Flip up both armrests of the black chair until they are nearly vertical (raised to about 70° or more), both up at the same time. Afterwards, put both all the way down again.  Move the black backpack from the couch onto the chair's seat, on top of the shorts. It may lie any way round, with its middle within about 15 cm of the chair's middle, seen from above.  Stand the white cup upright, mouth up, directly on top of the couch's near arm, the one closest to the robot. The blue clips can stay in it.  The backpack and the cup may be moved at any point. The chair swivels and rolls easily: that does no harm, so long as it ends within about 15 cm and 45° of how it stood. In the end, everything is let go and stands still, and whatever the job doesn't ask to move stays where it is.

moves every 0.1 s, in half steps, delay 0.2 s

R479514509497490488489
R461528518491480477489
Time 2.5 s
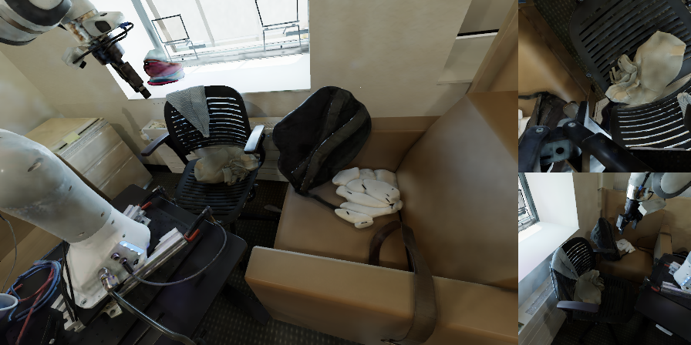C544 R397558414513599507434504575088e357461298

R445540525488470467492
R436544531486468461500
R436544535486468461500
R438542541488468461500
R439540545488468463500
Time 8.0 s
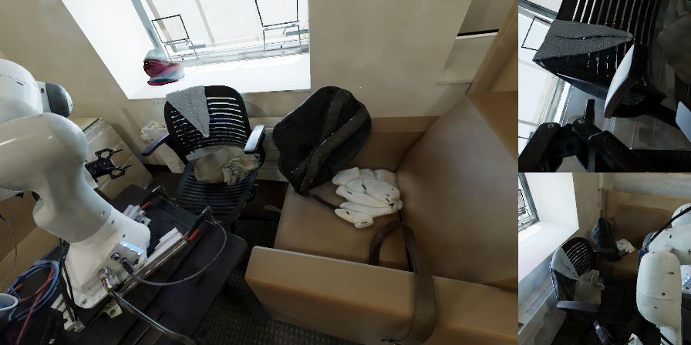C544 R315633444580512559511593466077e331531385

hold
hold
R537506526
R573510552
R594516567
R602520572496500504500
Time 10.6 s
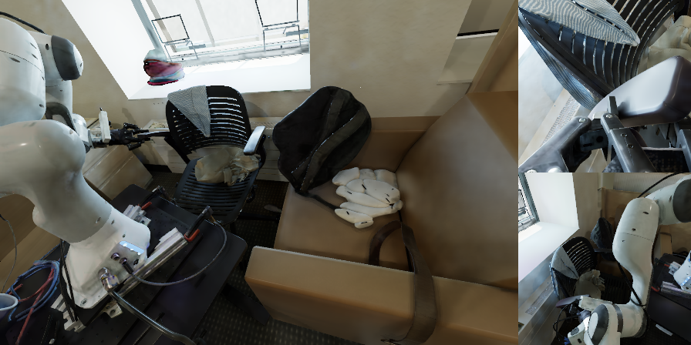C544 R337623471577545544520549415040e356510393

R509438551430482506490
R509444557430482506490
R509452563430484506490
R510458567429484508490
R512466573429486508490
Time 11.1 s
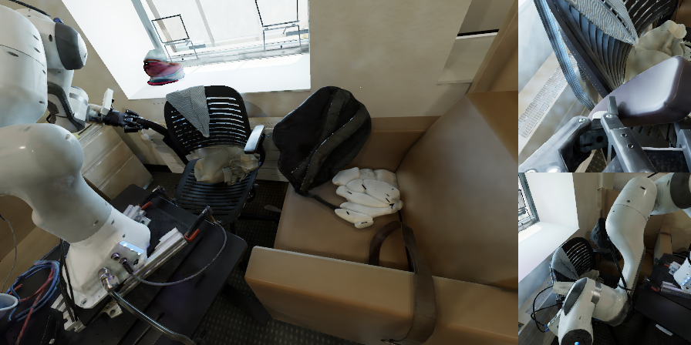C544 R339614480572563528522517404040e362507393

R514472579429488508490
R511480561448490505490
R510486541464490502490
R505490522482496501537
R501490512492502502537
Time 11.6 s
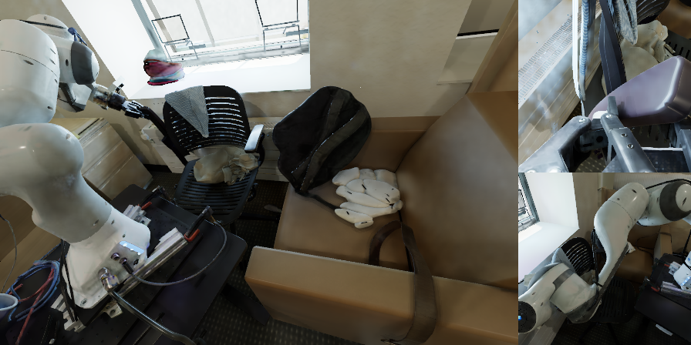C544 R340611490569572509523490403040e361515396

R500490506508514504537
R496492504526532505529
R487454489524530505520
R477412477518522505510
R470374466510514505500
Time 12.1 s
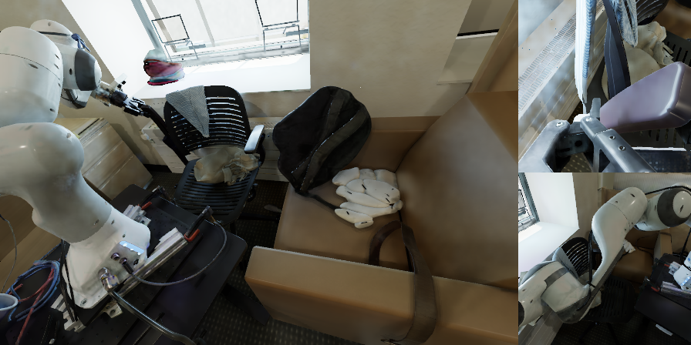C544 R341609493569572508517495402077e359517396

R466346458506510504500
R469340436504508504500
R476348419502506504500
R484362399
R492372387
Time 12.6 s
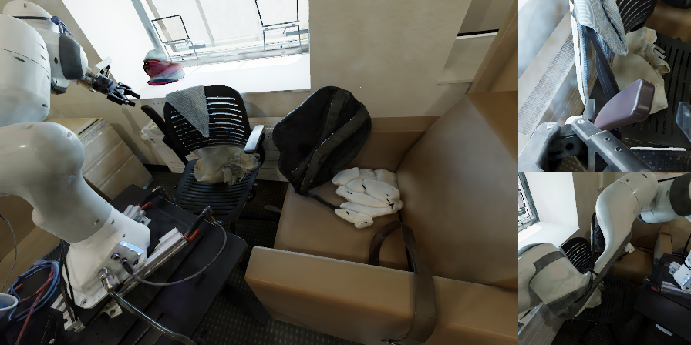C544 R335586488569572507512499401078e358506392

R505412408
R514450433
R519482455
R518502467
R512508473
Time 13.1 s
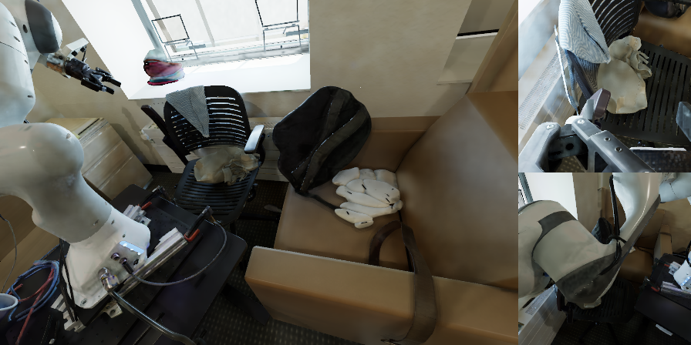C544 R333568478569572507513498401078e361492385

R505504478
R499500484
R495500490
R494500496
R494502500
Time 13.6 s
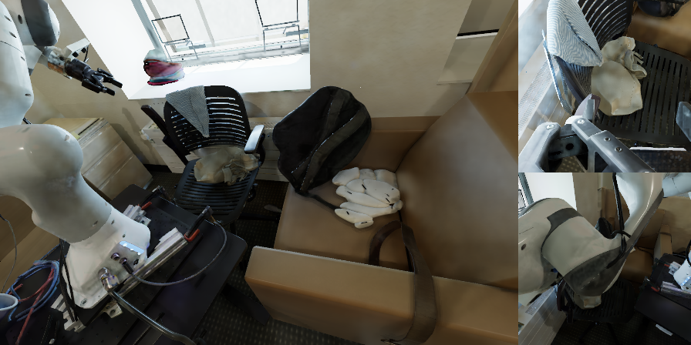C544 R335569474568573506509499400078e363489384

R498502504
R498502504
R500502506
R500502506
R500502504
R500502504
R500502504
R500502504
R498502504
R504506504e500504504
R516514499494504502500e506506506
R538530492490512503500e514508509
R563548481482520507500e527510514
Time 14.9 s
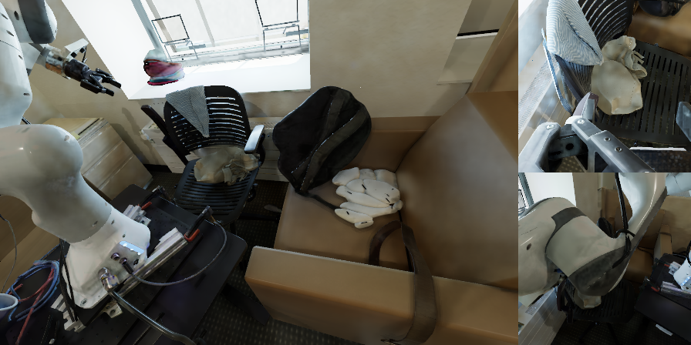C544 R335569474568573506510499400077e364489384

R588564469475528511500e539514518
R608576458471536514500e553514519
R623586443465544518500e565516520
R630592427463550522500e575516518
R633594413461556526500e583516515
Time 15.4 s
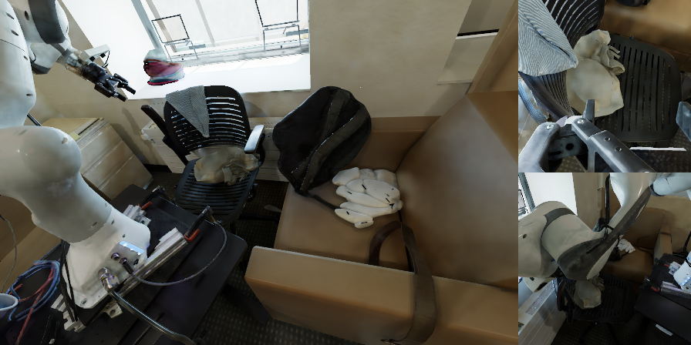C544 R351580469562577483490486402077e371491386

R630592401458562530500e592516511
R622588391458568536500e600516506
R612582386460574540500e606518500
R602574385462580542500e613518492
R590564389465586546500e617518484
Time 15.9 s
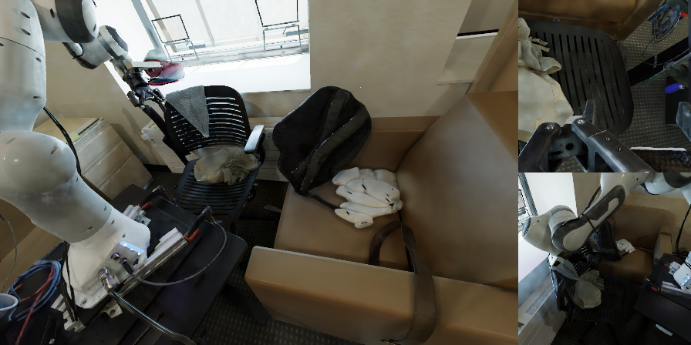C544 R377597451529576442456457421077e388494388

R580554396467592548500e619520477
R569542410471596550500e620520467
R564532425475598551500e620520459
R563524441481602551500e617520448
R568516458485604549500e613520440
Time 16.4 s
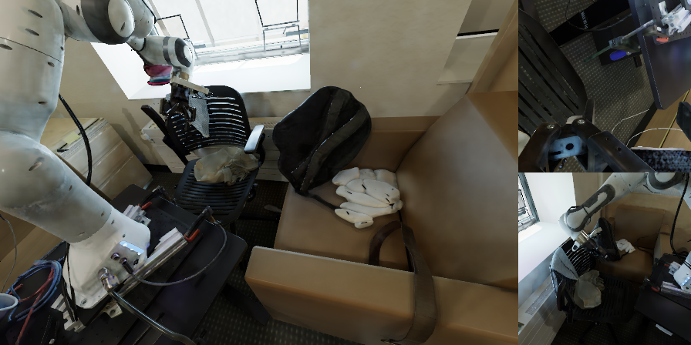C544 R396607434464561429438428469077e410499384

R578510472489606547500e610518432
R589504483491606548500e602520426
R603500490496606544500e597520421
R616500494500604542500e589520417
R631500493502602538500e579518414
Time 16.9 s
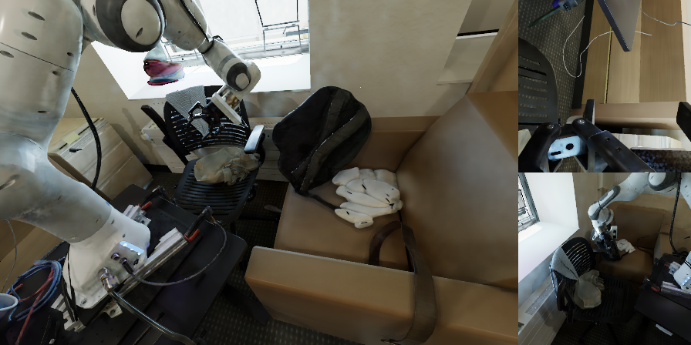C544 R415609429411538474457411515077e432503371

R641500488504598534500e571518414
R645502480504594530500e561516415
R646504472507588526500e553514417
R642504464507582524500e544512422
R633506457507574520500e536512430
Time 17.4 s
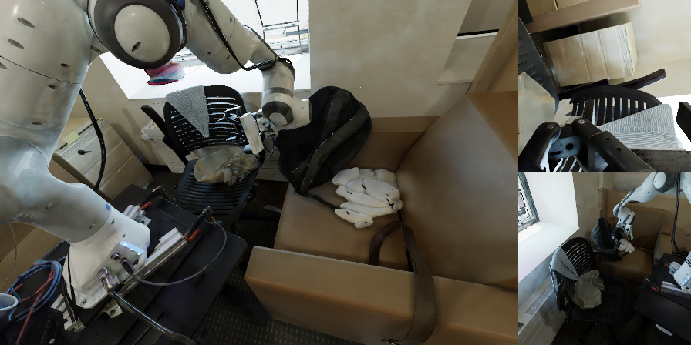C544 R448610426410520538492405531077e446506355

R619506455507564516500e530510438
R599506455507554514500e523508447
R576506460507544510500e516506457
R552504471506534508500e512504469
R525504483504520506500e505502482
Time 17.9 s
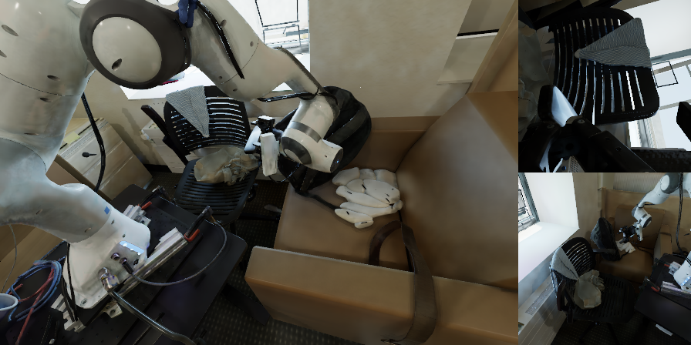C544 R475611416435511575514405526077e452508342

R500500496504510506500e502500494
R486500505
R479500511
R477500509
R477500509
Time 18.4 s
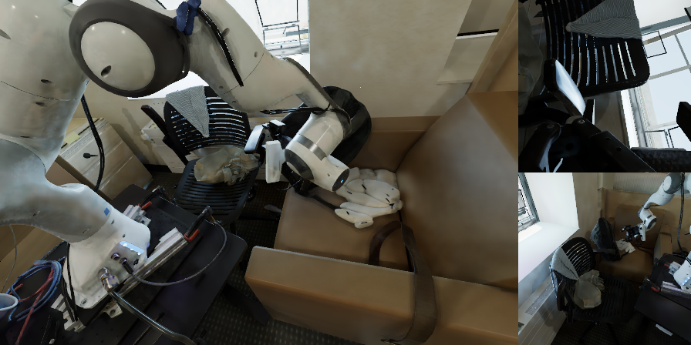C544 R481612413443509581518405524077e454509338

R475500509
R477500509
R484498507
R492496504
R498494500
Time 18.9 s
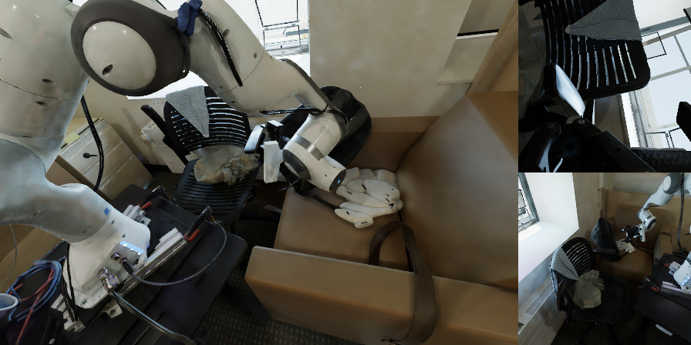C544 R479612414442508581519405524077e453509339

R502494498
R502494496
R502496496
R502496496
R504496496
R502498498
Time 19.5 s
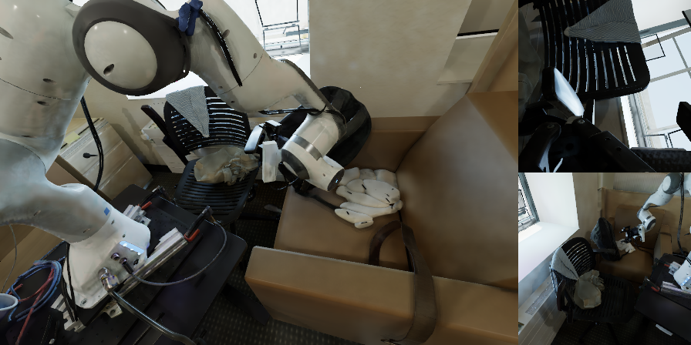C544 R478612414442508581520405523077e453509339

hold
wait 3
R498544504
R494588508
R491628514500502498500
R489658519
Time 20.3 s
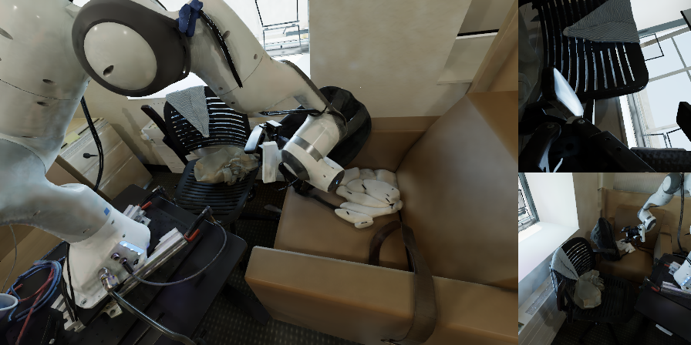C544 R478614414442507581520405523077e454512339

R475644547
R464618570
R459580584
R457550590
R459530586496498496500
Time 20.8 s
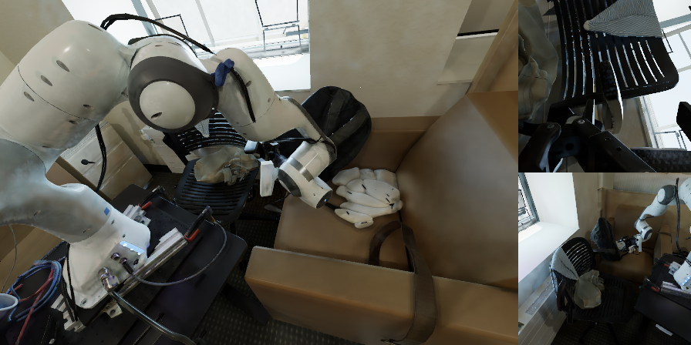C544 R471635421443505582522405520077e457525342

R460522580494500496500
R473520553490502503500
R484518527483502511500
R496518506479504519460
R502516498477504523460
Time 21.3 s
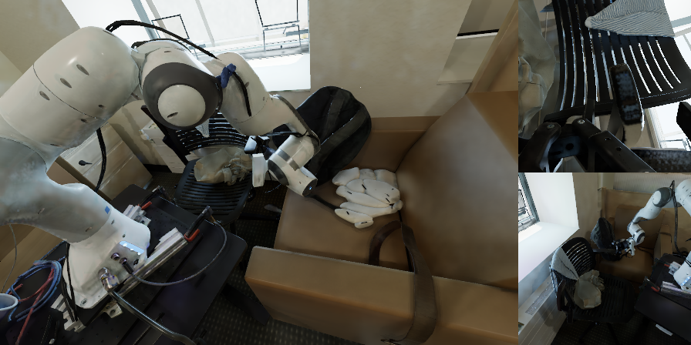C544 R464637434442505581522405522077e455528349

R502514496477504523460
R502514496479504521460
R502508498470504526460
R502498500464504532460
R502476508458506534467
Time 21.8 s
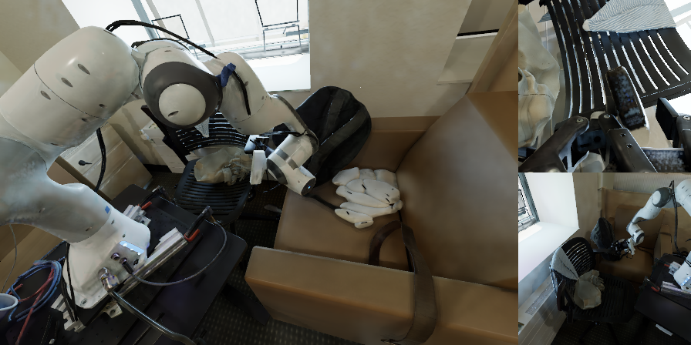C544 R464639434443507582534411531033e454527350

R501462512448506537467
R503442520438508535466
R503422526430508532465
R504414534426510528463
R506410538424510526463
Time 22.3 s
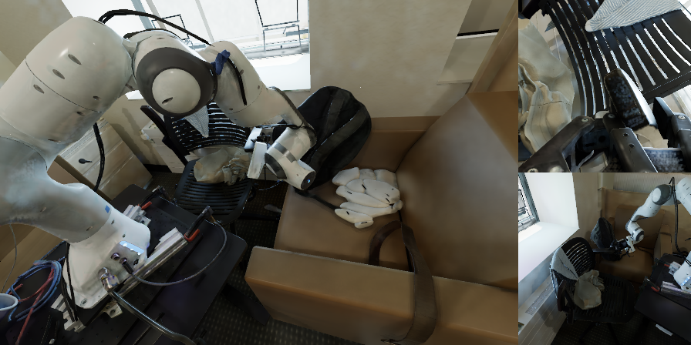C544 R464636436442516580544424547037e451520353

R506412542425512524462
R508416542425514524490
R507422546425514522490
R509426549427516522490
R511434555427516522490
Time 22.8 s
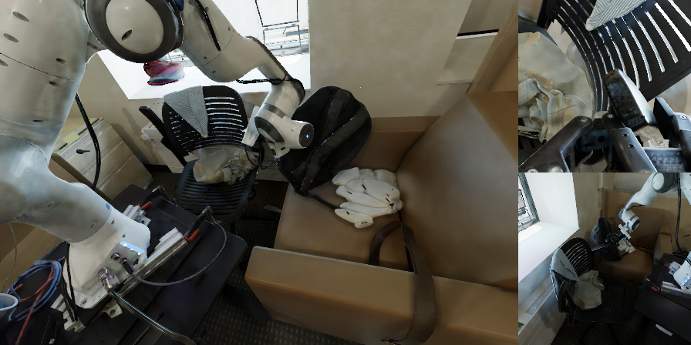C544 R465623445440540569548448571038e441503360

R513440559427516522490
R515446563427516520490
R514452567427516520490
R516460571427516520490
R516466573429516518490
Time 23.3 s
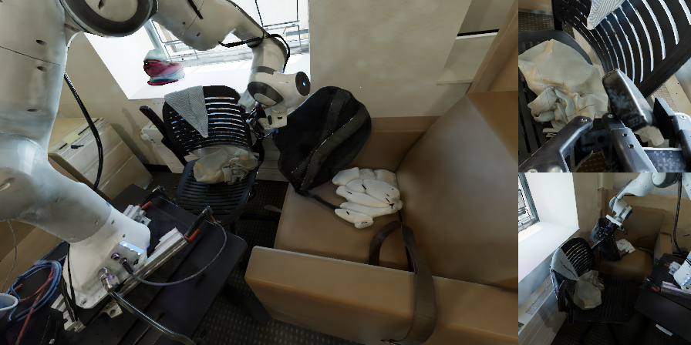C544 R466614455439559553552479583038e433498367

R518474579429514518490
R517480583429514518490
R513488563445512515490
R510494543461512512490
R507496524480506507539
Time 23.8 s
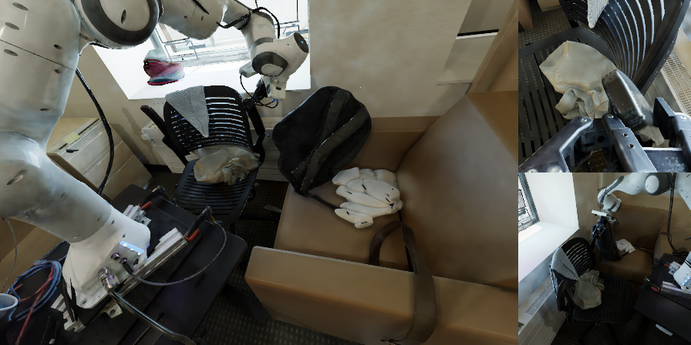C544 R469609467437570532554511583038e430504374

R505498514490500503539
R507498510508484494539
R508500506527464483531
R508504502535454480521
R506506498535454480512
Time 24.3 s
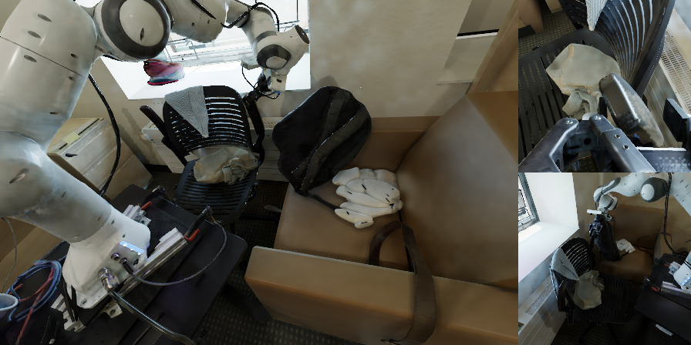C544 R469608470435570529550510586066e431510377

R506508498533456482500
R508508500533458482500
R508508500533458482500
R508508500533458480500
R508508500533458480500
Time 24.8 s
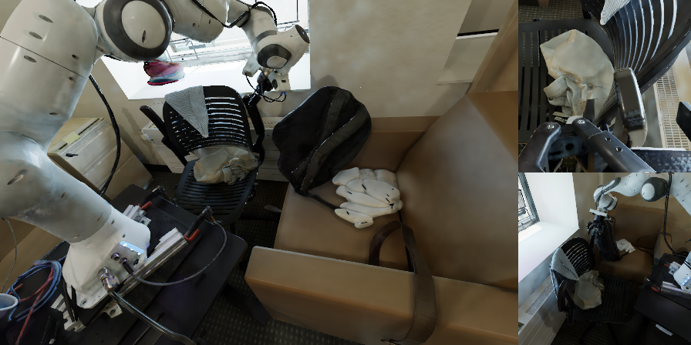C544 R468608469434570529525484596078e432510376

R510510503533460480500
R510510503523470485500
R512510503513482489500
R512510505504490492500
R510510505500494492500
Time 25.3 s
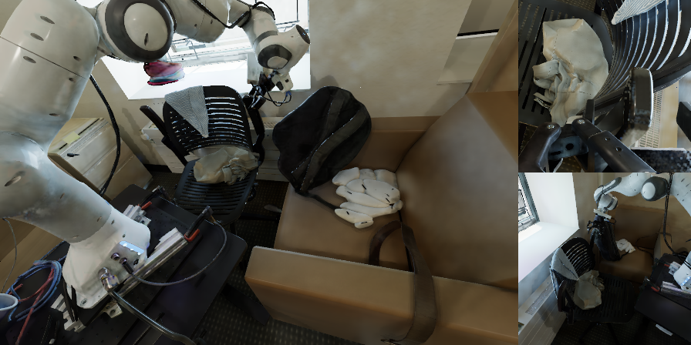C544 R468608469434569528504465594078e433510375

R510510505500496494500
R510510503498498494500
R510510505
R508508502
R504506502
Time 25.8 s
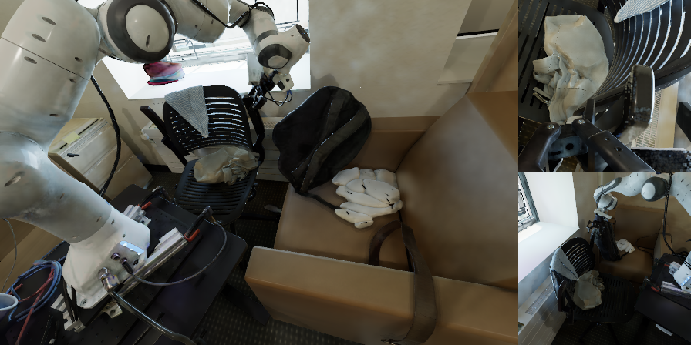C544 R469608469435571527501465594078e433511375

hold
hold
hold
hold
R498498492516490495460
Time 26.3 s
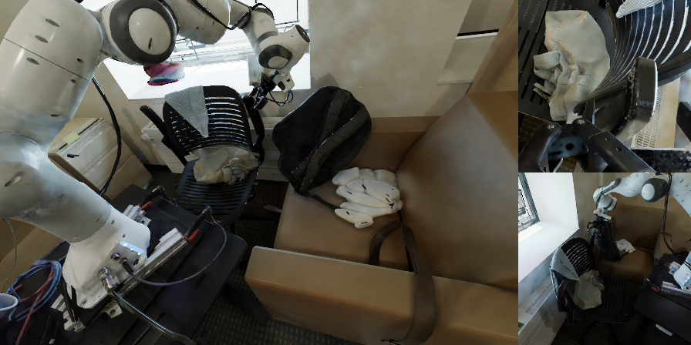C544 R470609470436571527500465594078e433512375

R499498482531478490460
R497498480531476490460
R491496477524480493460
R487492475529478492460
R483490475535476488460
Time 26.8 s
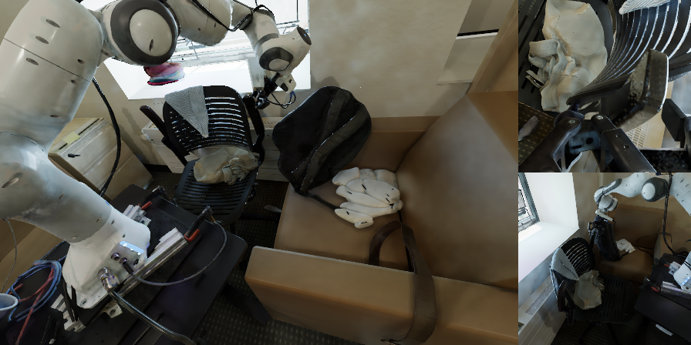C544 R471611469436571530490454588043e434511374

R480490463541476486467
R477494451549476485469
R472500430555478485468
R469504410559482485466
R465512400563484485465
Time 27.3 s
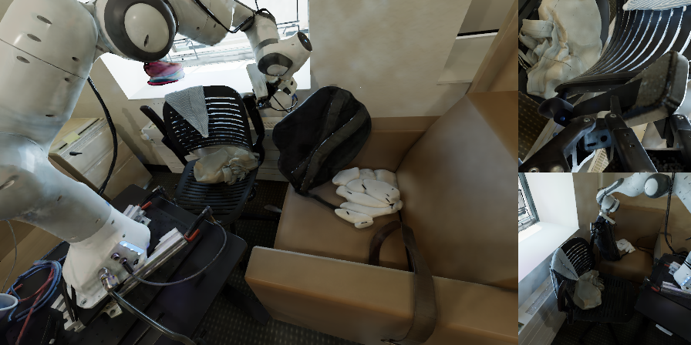C544 R472611467438569538479438576036e435507371

R464520396563488485464
R466526396563490483464
R465532400563490483490
R465538404561492481490
R467542408561492481490
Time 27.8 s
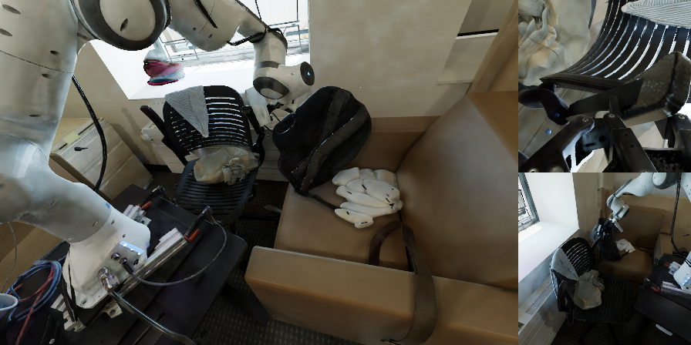C544 R470615455440555558473418550037e439500361

R467548416561492481490
R468554422561492481490
R468562430563490481490
R469566436563492481490
R471572444563492481490
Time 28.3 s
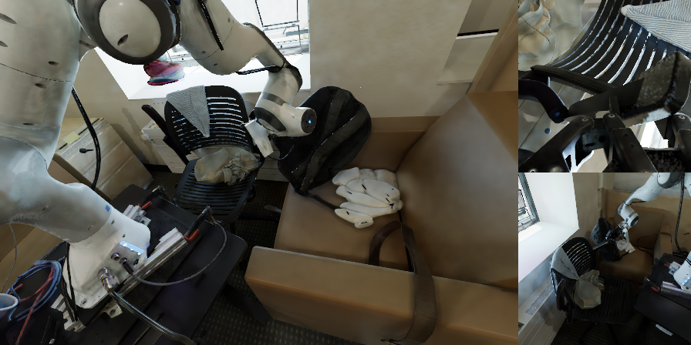C544 R468623443443538573467408521037e447505352

R473576450565492482490
R474580459565492482490
R476582467565494482490
R477584475565494482490
R479584479563494479490
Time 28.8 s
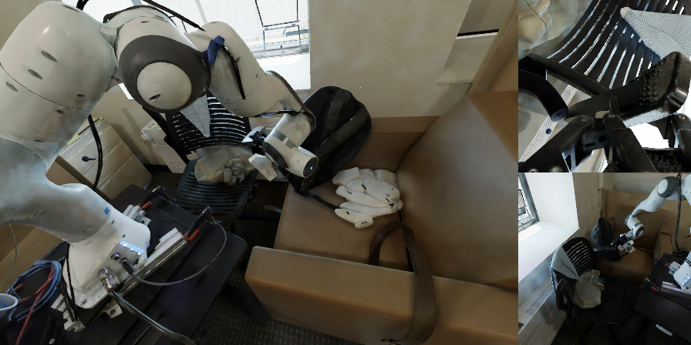C544 R467634436444515581461409490037e455521344

R479568487547494481490
R480548493533494484490
R480530497515494491540
R480518499500494496540
R480510499483494515540
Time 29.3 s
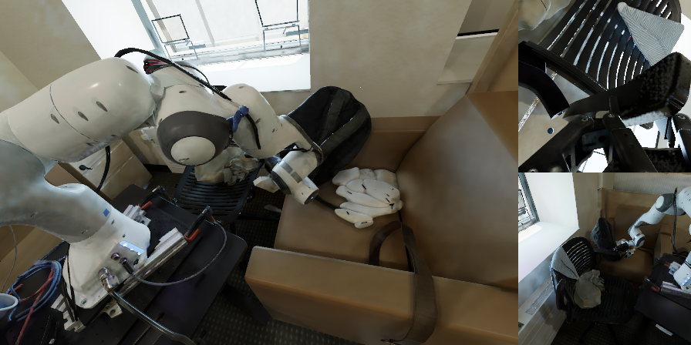C544 R467642433445497583458415469037e458539340

R482506499468494534532
R514504459470496530523
R545504418479496519513
R564484389488498507500
R575458376494498504500
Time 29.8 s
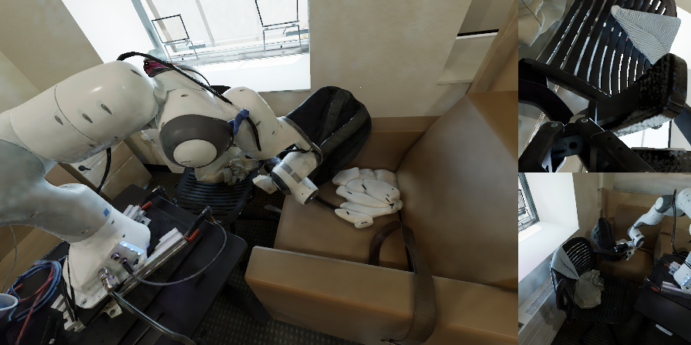C544 R467644431443499582470407478078e458540339

R551410409
R525372443
R497344476
R476328493494494500500
R468322494494496500500
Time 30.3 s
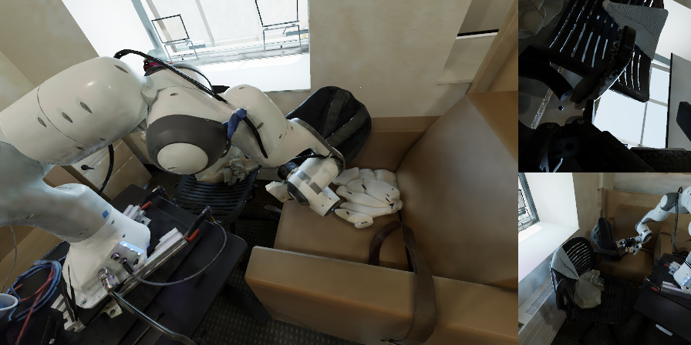C544 R481631416444498583471407478078e459532332

R466320492494498502500
R469368488494500502500
R471418488496504504500
R473458488498504504500
R477484489498506504500
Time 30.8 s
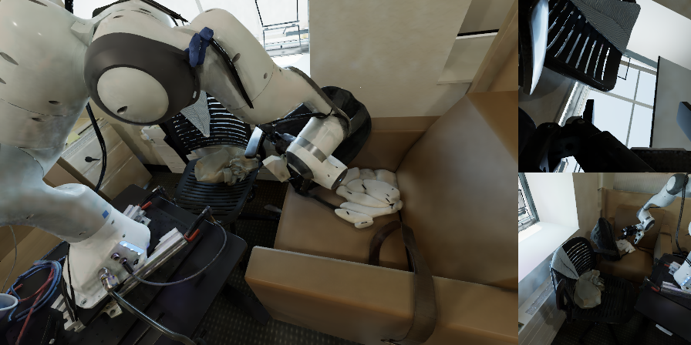C544 R480605417440501580470407478078e456512332

R482492491500506504500
R488492491500506504500
R492490494500506502500
R494490494
R496490498
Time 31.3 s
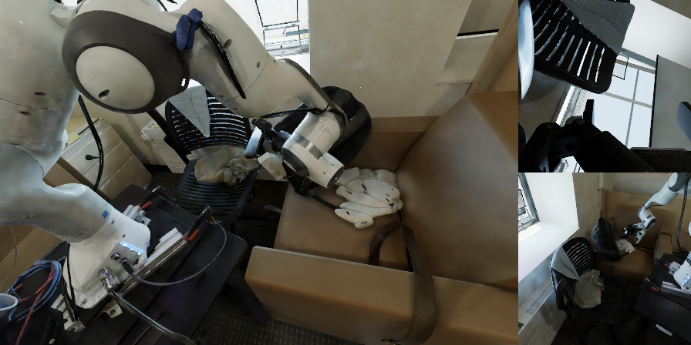C544 R477604416442499581472406480078e455508332

R496494500
R498498504
R498504504
R500506504
R500506502
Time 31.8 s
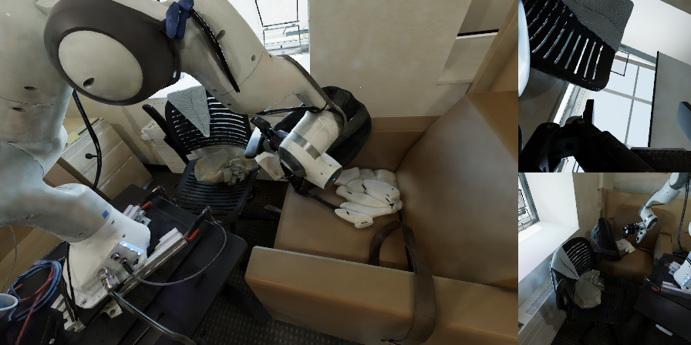C544 R477602415443500582472406480078e454505331

R502506502
R504504500
R504504500
R504504500
R504504500
R504504502
R498504504500498500500e502504504
R481506513496490500500e499502514
R455510526492478500500e494500530
R422514540484462497500e489498549
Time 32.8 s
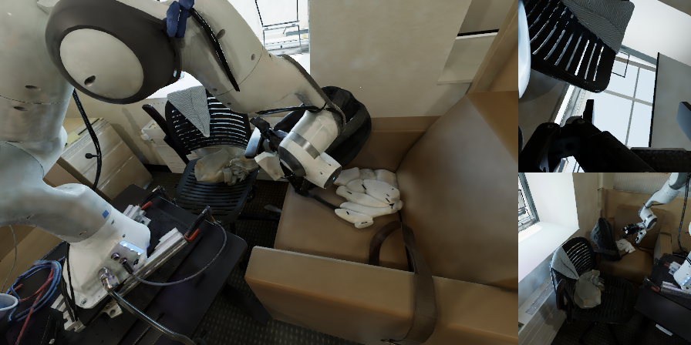C544 R476603416442500582472406480078e453505334

R389520548476446495500e480496569
R365524553466432492500e471492587
R347528550459422488500e460488600
R337530543453414481500e448484609
R336532533448408471500e434478614
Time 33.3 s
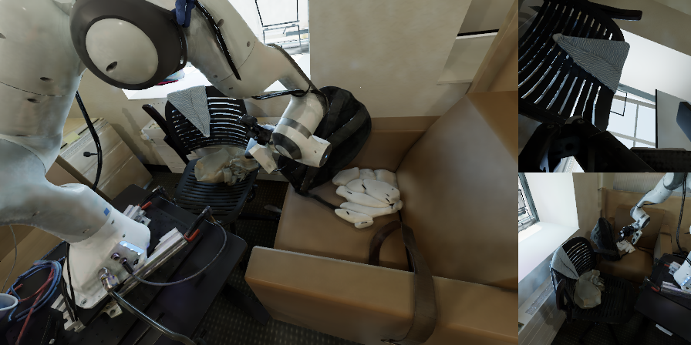C544 R456606424421509560476405482078e449505345

R342532523446404461500e419476618
R353532516445400451500e405474617
R367530513447400441500e392474614
R385526514452400431500e380474610
R405522521460402422500e368474601
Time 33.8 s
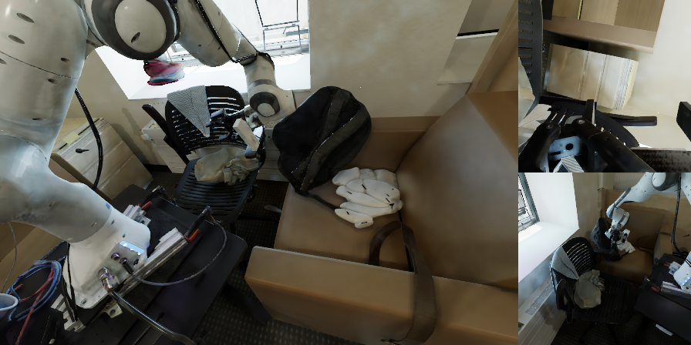C544 R423613430407536496465407493078e435503367

R420512536469406412500e357474588
R433500554481410405500e350472576
R438484575493412401500e344472559
R435468597505416402500e343474545
R427452616519422403500e344476531
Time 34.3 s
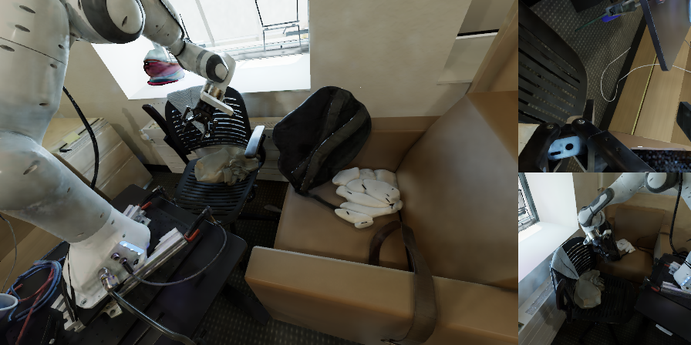C544 R402616436456566439432432475078e409499385

R414438633531426408500e347476516
R398424641541432416500e354478502
R382412644550436425500e362480492
R368404641556442435500e373480481
R359398630557446443500e385482476
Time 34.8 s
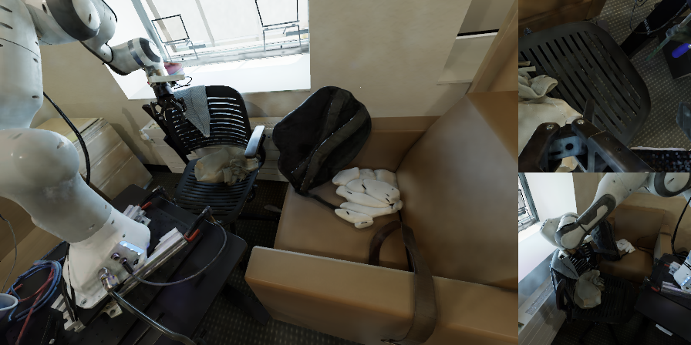C544 R380606458530580448431480431078e379496389

R353396616559452453500e399484470
R356400602556458463500e414486469
R367408585552464473500e430488470
R388418570545470480500e445488473
R415432555537478486500e463490478
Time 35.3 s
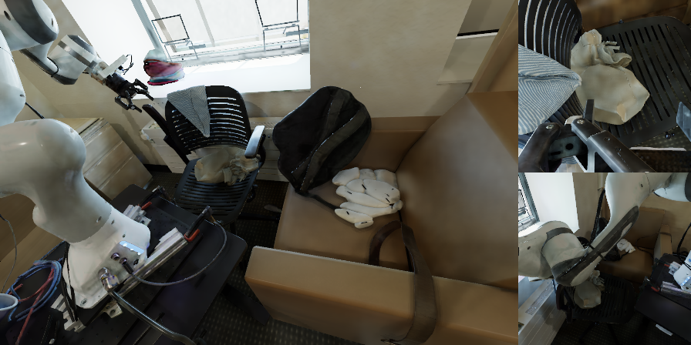C544 R349589476564576489458523412078e358493385

R448450543529486492500e481492487
R478468535520492495500e494494494
R498480528514496497500
R505488524512498499500
R505488520510500501500
